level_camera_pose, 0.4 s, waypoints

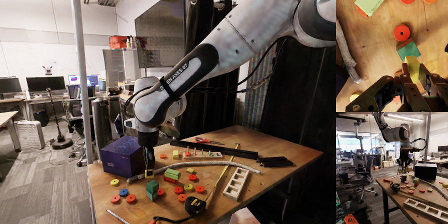R -80 369 555, -1 100 0, 24 0 -97, 15. Camera 487, -1 25 97, 100 3 0
R480592389499600500524500403015

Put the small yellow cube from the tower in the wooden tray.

R480585389500600500524500403000
